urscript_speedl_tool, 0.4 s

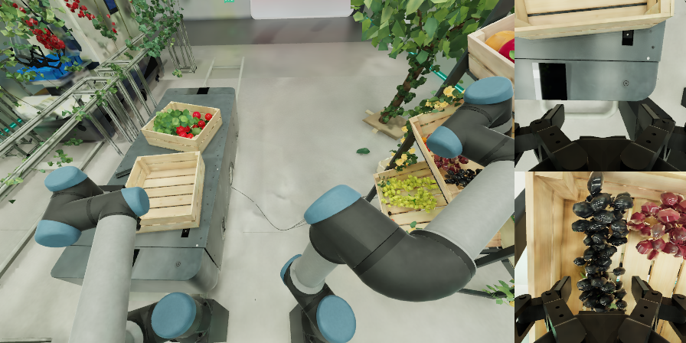R 720 468 429, 64 76 -6, 4 4 100, 70. L -497 668 308, 2 100 -2, 100 -2 0, 85. Camera 978, -2 76 65, 100 3 0

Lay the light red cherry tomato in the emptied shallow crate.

speedl(in_tool([0.235, 0.186, -0.185, -0.11, 0.03, -0.03]), a=5) # right
rq_move(44) # right
speedl(in_tool([0.000, 0.000, 0.000, 0.00, 0.00, -0.01]), a=5) # left
rq_move(1) # left
